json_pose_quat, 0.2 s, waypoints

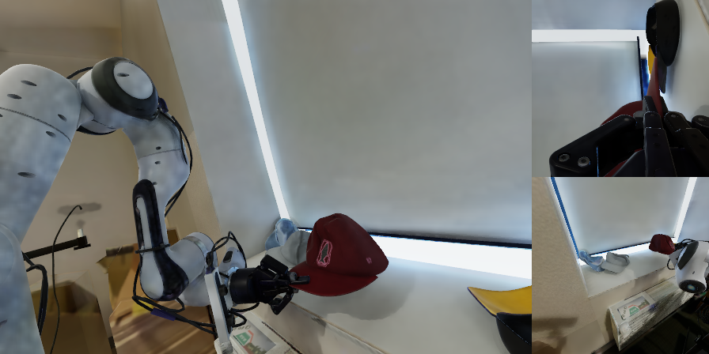R 417 -202 114, 29 -96 0, 0 0 -100, 4. Camera 43 -472 340, 78 62 2, 61 -76 -25
{"arm": {"position": [0.417, -0.202, 0.114], "rotation": [0.104, -0.102, 0.700, -0.700], "gripper": 0.004}}

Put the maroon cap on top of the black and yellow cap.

{"arm": {"position": [0.415, -0.202, 0.118], "rotation": [0.102, -0.099, 0.699, -0.700], "gripper": 0.000}}
